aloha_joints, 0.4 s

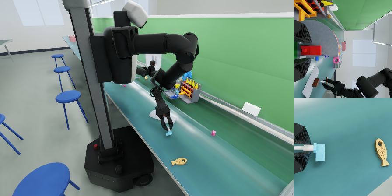R joints -101 -39 153 -130 75 -55 60, 225 -365 36, 22 -42 -88, -95 13 -29, 14. L joints -2 29 -4 -71 32 -21 -87, 380 177 146, 17 -99 3, -99 -17 -1, 28. Camera -78 -940 647, 23 83 -51, 96 -27 0
[-0.034, 0.510, -0.064, -1.232, 0.564, -0.371, -1.516, 0.31, -1.767, -0.682, 2.673, -2.262, 1.316, -0.966, 1.040, 0.15]

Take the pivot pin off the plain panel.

[-0.034, 0.510, -0.064, -1.232, 0.564, -0.371, -1.516, 0.30, -1.738, -0.668, 2.668, -2.237, 1.320, -0.955, 1.043, 0.00]
